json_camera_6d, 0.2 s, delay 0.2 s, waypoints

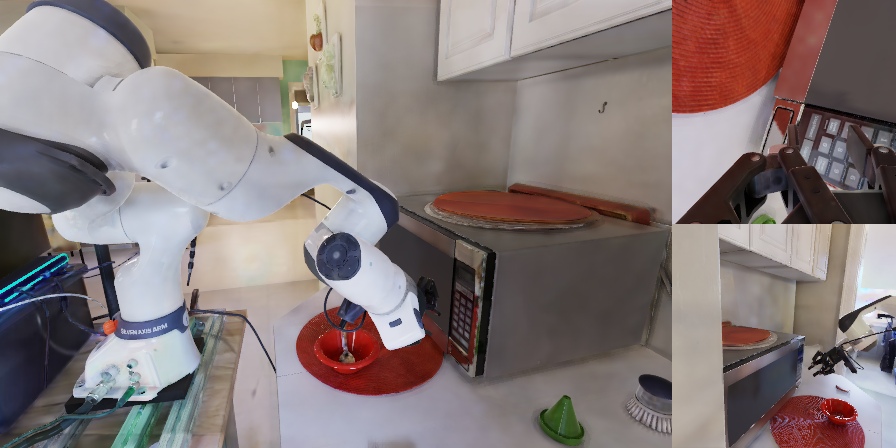R 195 203 681, 56 46 69, 44 -87 23, 40. Camera 526, -2 -96 -27
{"arm": {"position": [0.195, 0.203, 0.681], "rotation": [-0.705, -0.177, 0.686, 0.440, -0.869, 0.228], "gripper": 0.040}}

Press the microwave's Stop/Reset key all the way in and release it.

{"done": true}
